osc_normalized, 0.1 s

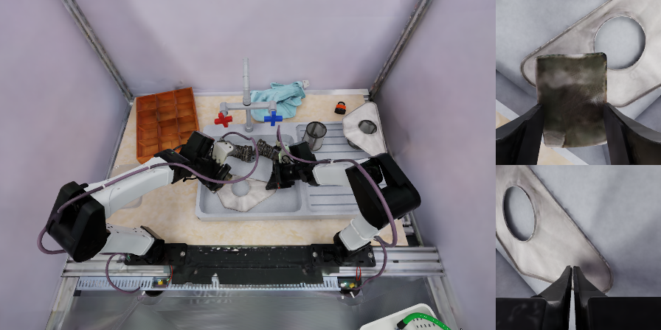R 243 -76 29, 21 70 -69, 35 -71 -61, 4. L 246 114 91, 34 -40 -85, -73 -69 3, 57. Camera -128 -28 855, 49 3 -87, 1 -100 -3

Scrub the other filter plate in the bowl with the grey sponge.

[0.000, 0.000, 0.000, 0.000, 0.000, 0.000, 0.87, -0.007, -0.031, -0.079, 0.005, 0.009, -0.017, -0.07]
